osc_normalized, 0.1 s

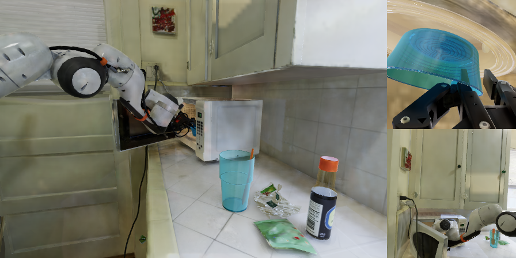R 902 212 90, 84 0 -55, -15 96 -23, 26. Camera 219 -634 289, 61 77 -18, 78 -62 0

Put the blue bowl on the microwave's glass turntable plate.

[0.000, 0.000, 0.000, -0.003, 0.001, -0.003, 0.17]
